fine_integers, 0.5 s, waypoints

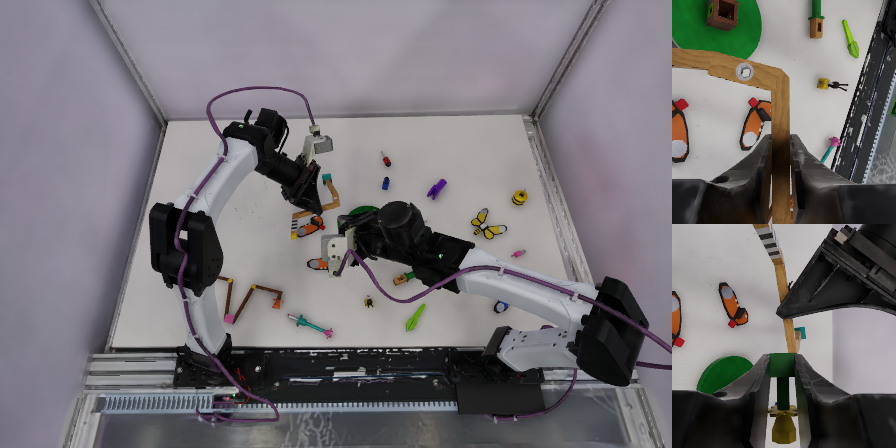R 252 25 228, 45 80 -39, 66 0 75, 19. L 325 80 180, -12 -77 -63, -77 -32 55, 12. Camera -150 17 968, 48 2 -88, -1 -100 -3
25175,2526,22819,-13646,-21850,-16974,1865,32454,7980,17960,20211,-10416,3364,1235

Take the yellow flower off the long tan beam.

37853,-5298,16223,-21135,-14762,-17050,0,33818,17643,15501,24588,-7733,7141,0
